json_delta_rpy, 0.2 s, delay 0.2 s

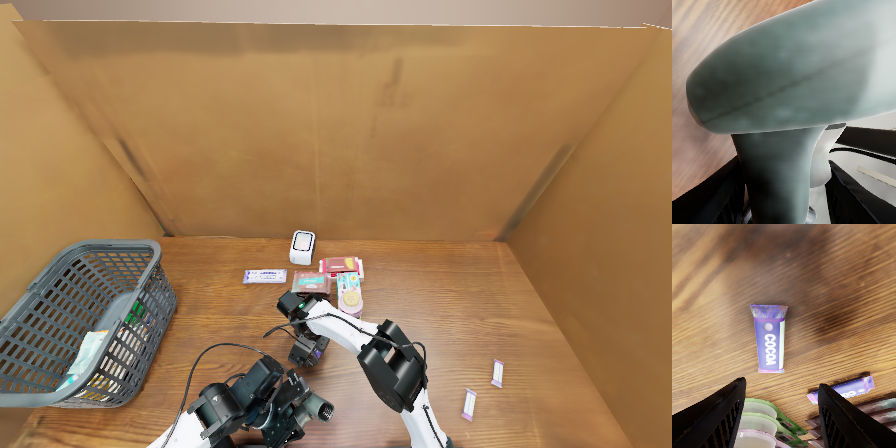R 298 38 64, 20 -8 -98, 49 87 3, 50. L 70 77 118, -4 -57 -82, -73 -55 41, 49. Camera -45 -14 913, 71 0 -71, 1 -100 1

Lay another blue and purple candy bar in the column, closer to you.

{"right": {"rotation": {"roll": -0.3, "pitch": -0.4, "yaw": -0.3}}, "left": {"grip": 0.43}}
